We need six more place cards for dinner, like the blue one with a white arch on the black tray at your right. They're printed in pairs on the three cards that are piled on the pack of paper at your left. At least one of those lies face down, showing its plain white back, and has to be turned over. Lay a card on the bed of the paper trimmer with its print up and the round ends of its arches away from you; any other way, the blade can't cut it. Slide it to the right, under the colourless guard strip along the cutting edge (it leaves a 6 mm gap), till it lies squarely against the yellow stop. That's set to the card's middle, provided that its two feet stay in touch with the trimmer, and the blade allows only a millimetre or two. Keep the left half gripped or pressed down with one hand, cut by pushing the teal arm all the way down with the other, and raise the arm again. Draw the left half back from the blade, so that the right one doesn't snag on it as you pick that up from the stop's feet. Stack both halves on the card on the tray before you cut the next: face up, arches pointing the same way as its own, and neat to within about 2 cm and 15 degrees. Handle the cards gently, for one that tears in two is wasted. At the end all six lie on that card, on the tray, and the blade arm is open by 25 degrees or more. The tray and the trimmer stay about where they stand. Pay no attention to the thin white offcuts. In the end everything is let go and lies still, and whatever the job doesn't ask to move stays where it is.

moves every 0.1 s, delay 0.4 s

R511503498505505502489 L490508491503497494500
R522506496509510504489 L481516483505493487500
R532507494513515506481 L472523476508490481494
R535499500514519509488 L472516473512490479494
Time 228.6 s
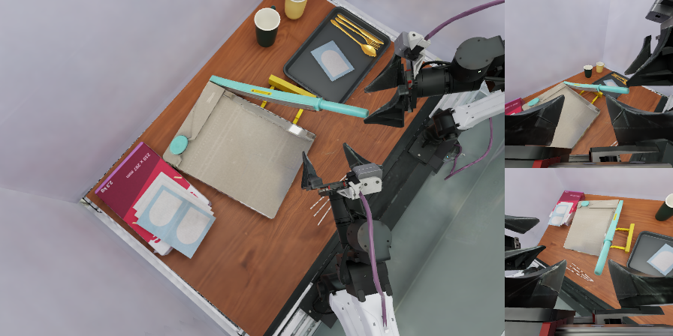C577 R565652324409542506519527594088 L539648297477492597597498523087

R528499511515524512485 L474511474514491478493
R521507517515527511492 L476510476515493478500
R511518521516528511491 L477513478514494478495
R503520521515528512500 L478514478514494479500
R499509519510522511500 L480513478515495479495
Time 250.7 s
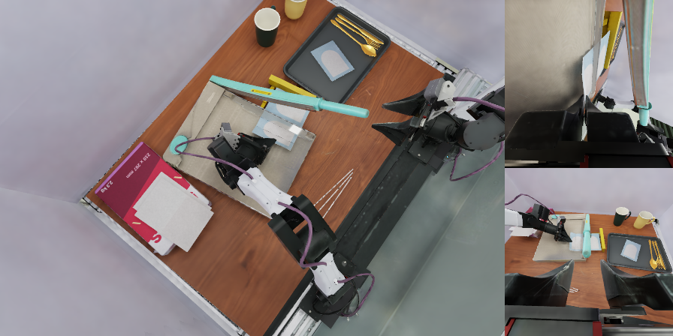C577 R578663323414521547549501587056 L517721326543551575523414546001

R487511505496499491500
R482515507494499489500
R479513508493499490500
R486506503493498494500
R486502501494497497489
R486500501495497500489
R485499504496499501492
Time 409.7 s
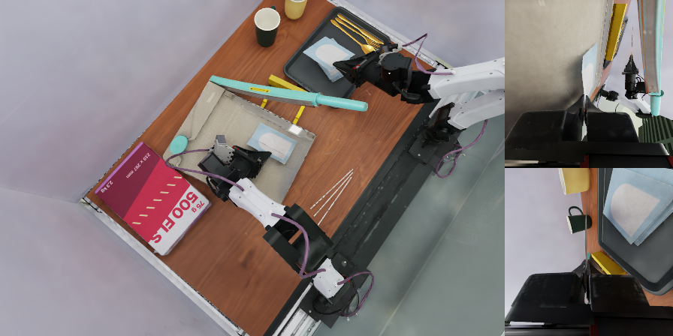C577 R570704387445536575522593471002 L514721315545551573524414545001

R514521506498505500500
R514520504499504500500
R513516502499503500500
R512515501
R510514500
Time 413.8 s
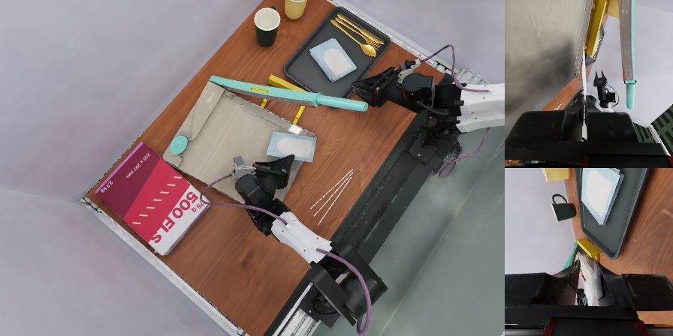C577 R582709366438545564534589470031 L530707309529537588492409541001

R486482459495484507505 L503487503508486496499
R485479458495484508500 L495486504507489499499
R485479460495485508500 L492489504506492500499
R483474459494484510500 L495493501504494501499
R481469458494484512500 L498496500503496501499
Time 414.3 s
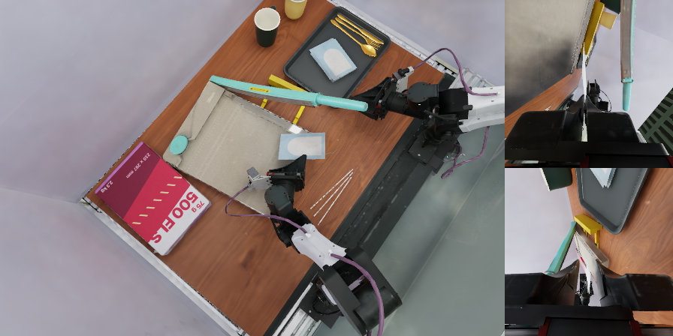C577 R578706352424545548534589471033 L539707309516531594476409534001

R481468461495485513500 L499498499502497501499
R474469460494483514505 L500498499
R470470465494483514505 L500497500
R469471467494484514500 L500498500
R469470471495485514505
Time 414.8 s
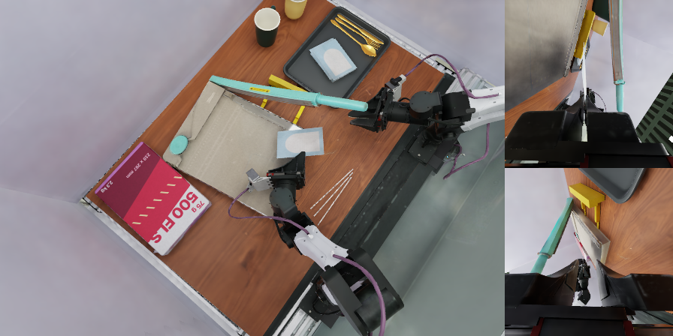C577 R574703336414542529535590473037 L537704310510527596473408529001

R471466475496487516505
R472467478496488515500
R476470482497489513500
R478470484498490512500
R480471486499492512500
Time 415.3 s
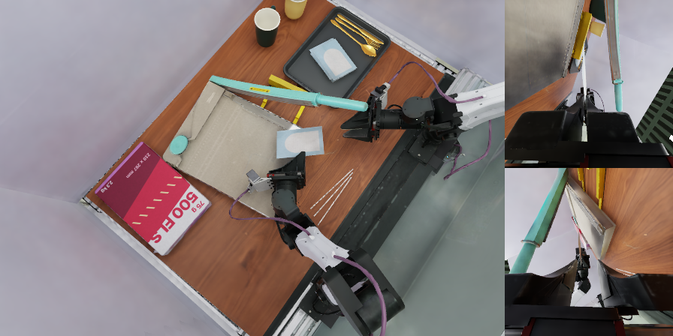C577 R567703328409539514534590472046 L537703310508525596474407527001

R481474489499493511500
R483477490500493510500
R483477490500493509500
R485476491500494509500
R487476492501495508500
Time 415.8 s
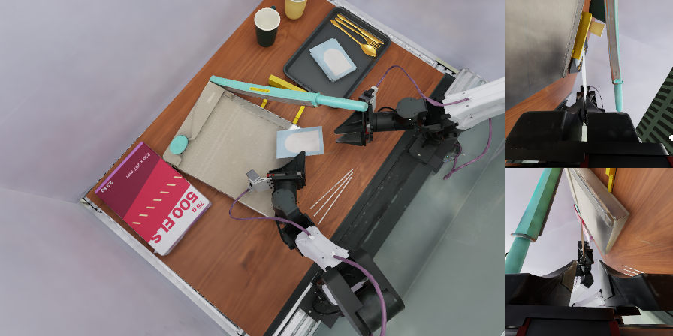C577 R561702323406534506531591471046 L537703310508525596474407527001

R490478494501496508500
R491479495501497507500
R492481495501497506500
R492482496501497505500
R493484496501497505500
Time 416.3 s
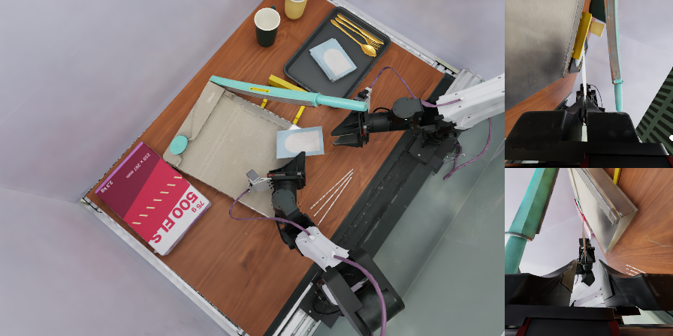C577 R559701322405531502529591471046 L537703310508525596474407527001

R495490497501498504500
R499497498
hold
hold
hold
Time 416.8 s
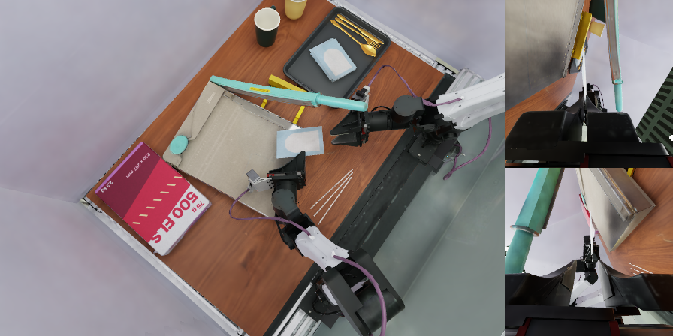C577 R557696321404526500525593472046 L537703310508525596474407527001

R494507499
R489511498
R488512498
R488507498
R487498499499500503500
R487496499499500503500
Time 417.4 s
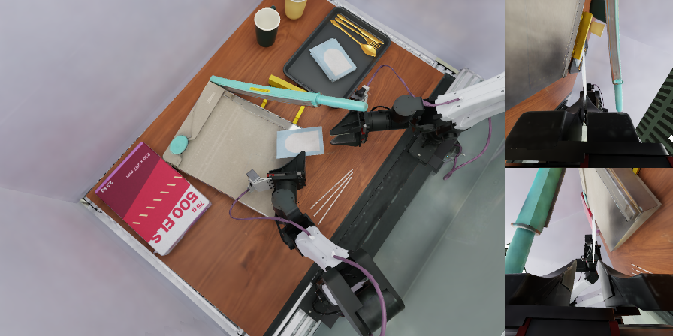C577 R556698321404526500525593473046 L537703310508526596473407527001

R490498499
R492499498500500502491
R491500499500500502491
R490501499500500501492
R490501499
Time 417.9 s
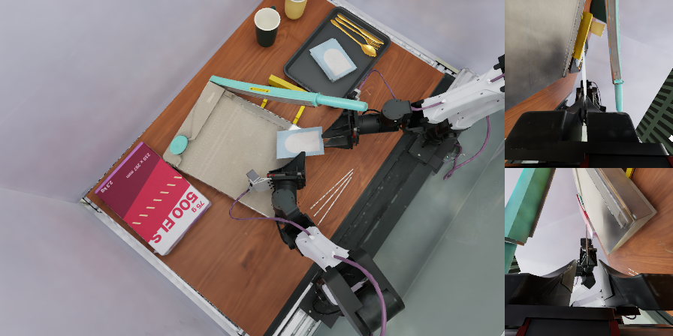C577 R552701320404527500526593473046 L537704310508526596474407527001

R493499499
R496499499
R498499499
hold
hold
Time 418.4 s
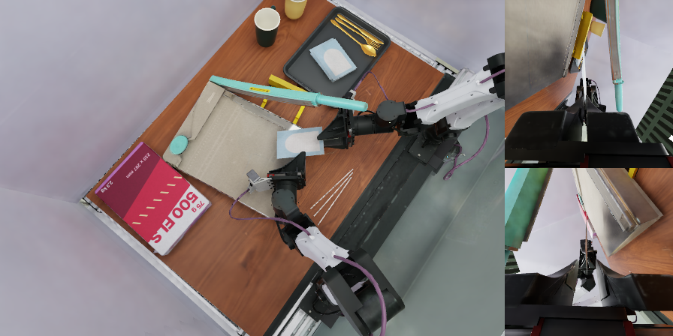C577 R549702320404527500526593473037 L537704310508526596474407527001

hold
R499500499500501500464
R499501500500501500464
R500500500500501500477
R499499501
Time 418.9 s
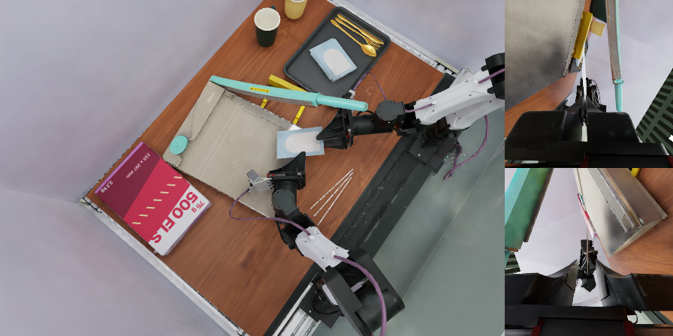C577 R548702320403526500525593473037 L537704310508526596474407527001

hold
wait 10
L501500500500500499519
L501500500500500499519
L501500500500500499516
R502503498
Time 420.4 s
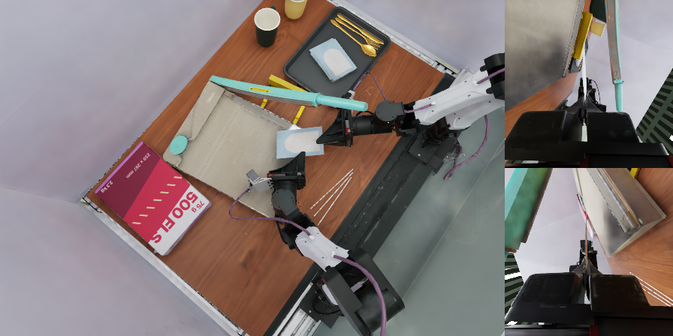C577 R548703320404527500526593473002 L537704310508526596474407527001

R503504497
R503504497
R503504497
R505507512500499498500 L498495489500500500509
R507510527500501498500 L497491477500500501509
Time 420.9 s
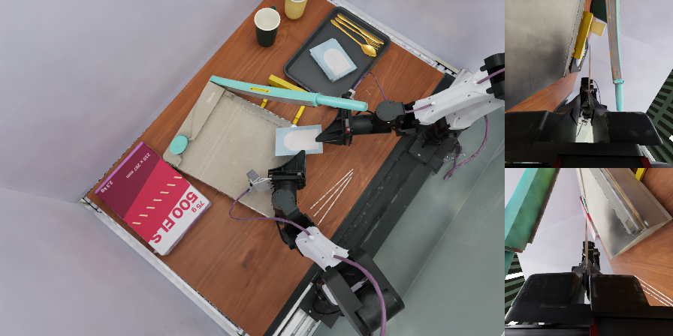C577 R547701321403525502523593473002 L537704310508526596474407527019

R508510526 L497491478501500501506
R514510533502506497500 L495480476502500502511
R519509530503508495500 L496474478501501503511
R522507531503510495500 L497473476500500502508
R524503540504513494500 L497468474500500502512
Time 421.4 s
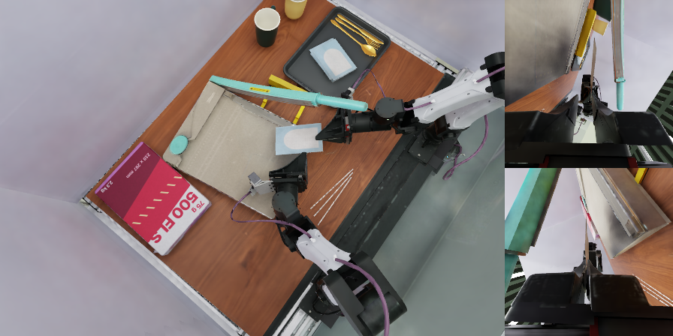C577 R547701325403525503523593471002 L538704307509527596471409529027

R525506544504515493500 L498468474499501501512
R525512543504516491500 L497471475498501500509
R527517543504517489500 L497477484
R528518544504517488500 L499484492
R528517543504517489500 L499493498
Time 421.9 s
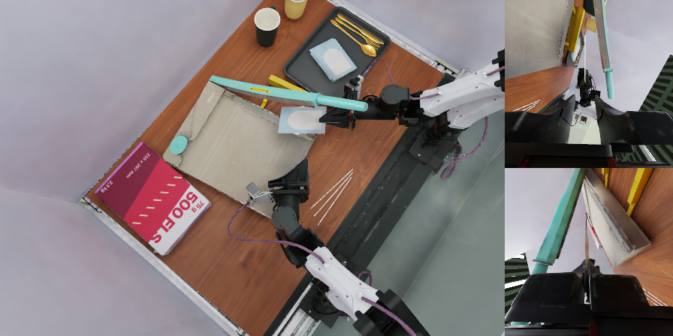C577 R552699339405525516519593469002 L537693297508524597472407526048

R529516545504518489500 L497494499
R529518543504518489500 L496491500501500504500
R528518541503517489500 L495490501502500504500
R529517543503517489500 L495490501502500504500
R529516544503518489500 L496491501502500503500
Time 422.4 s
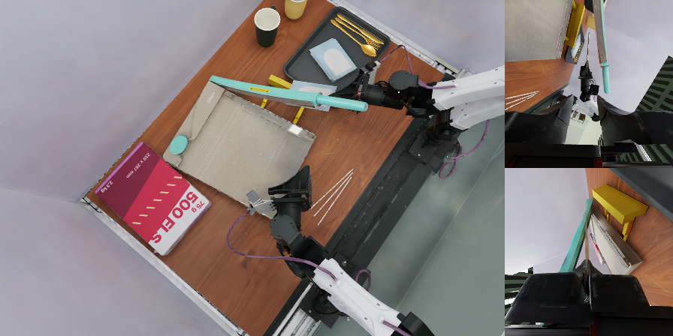C577 R558698356411528536517593469002 L537689293510527596470409528049

R528513541503517489500 L498495500
R527513541503517490500 L500498500
R526513542504518491500
R523510541504517492500
R522516541504518492500
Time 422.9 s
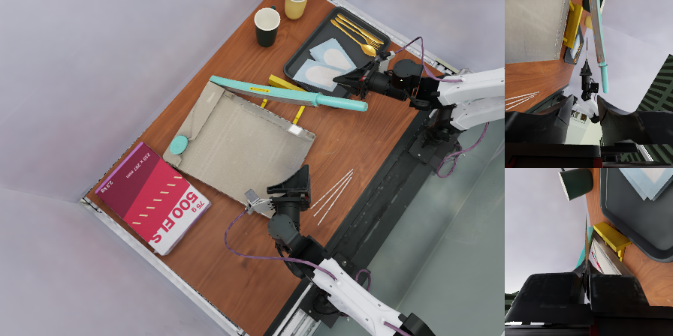C577 R566701372424534555517593467002 L536687293509526596473408527049

R520518539504517493500
R518516537505516494500
R514509528505512496500
R511506523505510498500
R509506519505508498500
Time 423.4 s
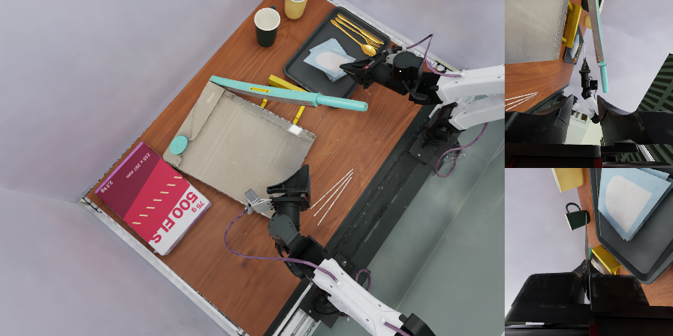C577 R573706385438538568518592465002 L536687293509526596473408527049

R509509518504507498500
R510509515503507497500
R509505512503505498500
R508505508503504498500
R507508506502503498500
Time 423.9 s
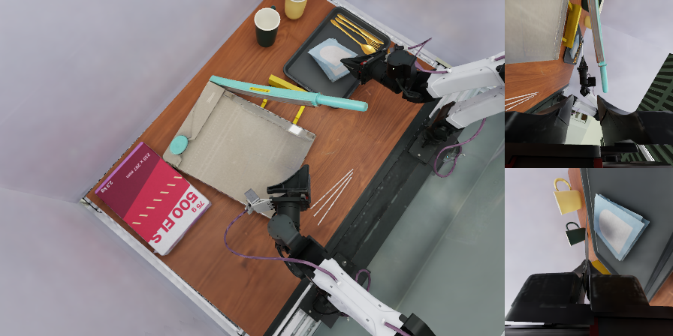C577 R577712393448539576518592465002 L536687293509526596473408527049

R507512505502503497500
R508514504501503497500
R509513503501503497500
R509511502501502497500
R510509501501502497500
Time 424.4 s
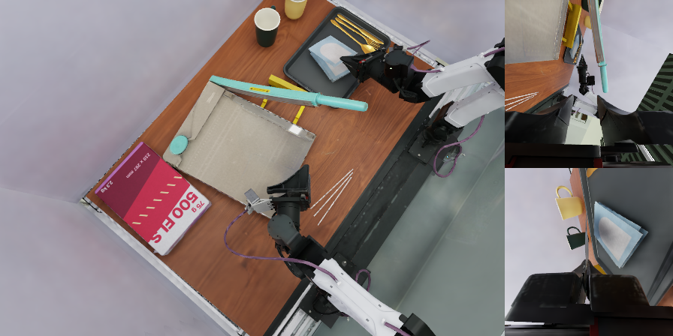C577 R577714396450537578516593466002 L536687293509526596473408527049

R511509500501502496500
R511510500500502496500
R511510500500502495500
R511511500500502495500
R510510500500502495500
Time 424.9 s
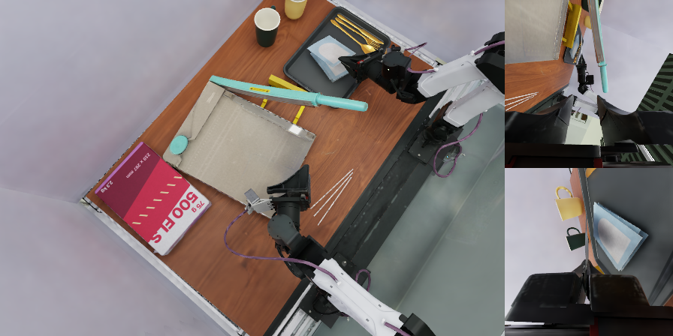C577 R576714396450536579514593467002 L536687293509526596473408527049

R507507501500502497500
R504503501
R501501501
hold
hold
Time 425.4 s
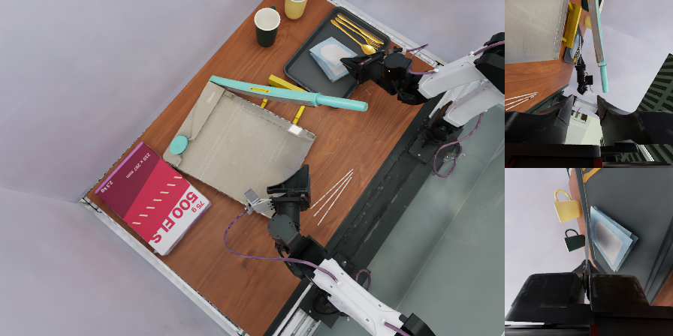C577 R578716396452537580517593467002 L536687293509526596473408527049

hold
R500504499498499498514
R500508498496499496509
R501514497494498494511
R500518496492497492500
R500518495492497492500
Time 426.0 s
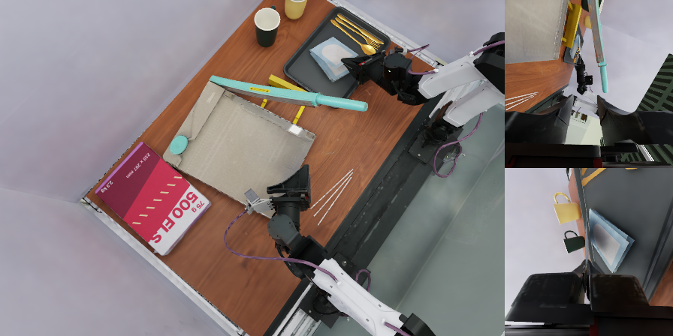C577 R579717397453538580518593467002 L536687293509526596473408527049

R499518492492497493500
R501511484495497496500
R505506476496497498500
R510488470499495497511
R516472466500494495511
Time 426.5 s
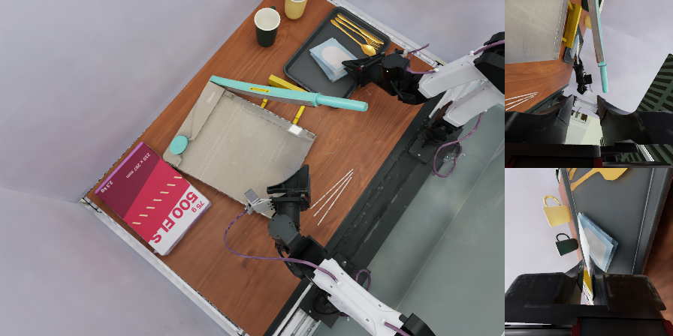C577 R582723396457546578524589461013 L536687293509526596473408527049

R518451470503493493521
R522447469504492488514
R526454468502491481523
R526456467502490477514
R522478475499493479510
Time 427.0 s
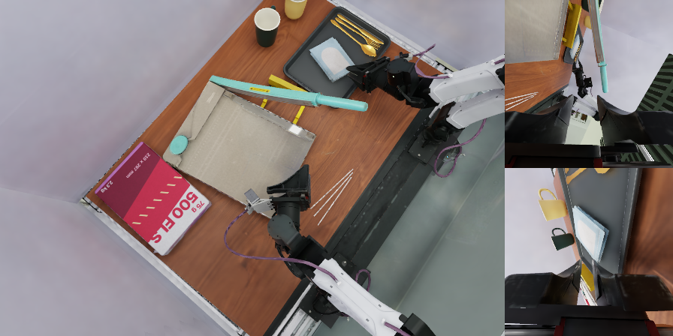C577 R584717388454546576527589463025 L536687293509526596473408527049

R518501482497495481500
R513518490496498484500
R508515493496498489500
R504505495498499495500
R501498496
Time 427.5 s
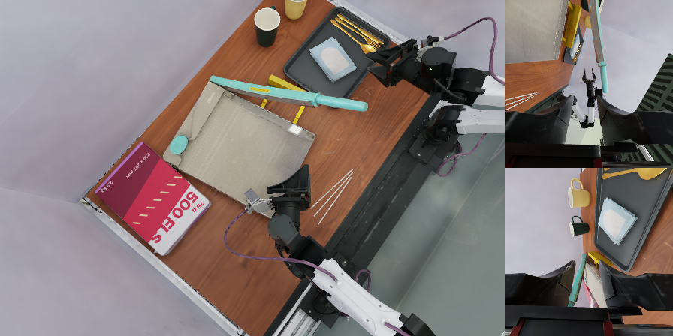C577 R590693380450542576536590475050 L536687293509526596473408527049

R500495497
R499493498
R498493500
R499495500
R499497501
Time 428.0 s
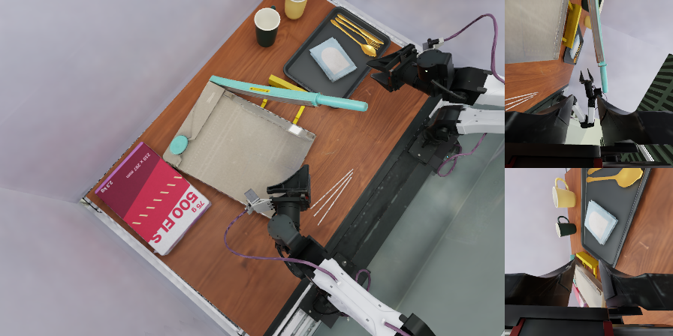C577 R593699378455551573548583471050 L536687293509526596473408527049

R499498501
R499498501
R499498501
R499498501
R499498501
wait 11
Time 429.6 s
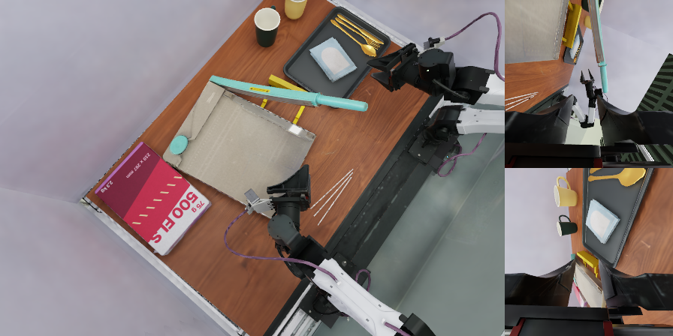C577 R593698377454550573547584472050 L536687293509526596473408527049

hold
hold
hold
hold
hold
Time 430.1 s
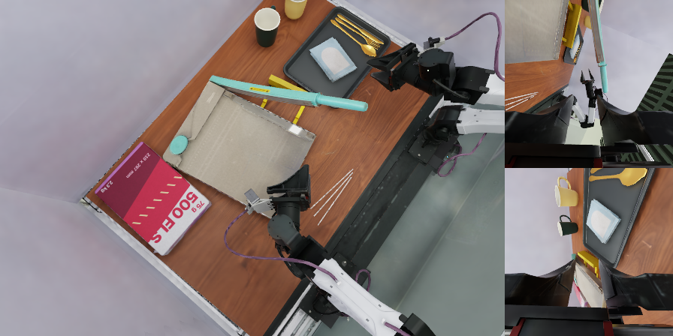C577 R593697377454550573547584472050 L536687293509526596473408527049

done
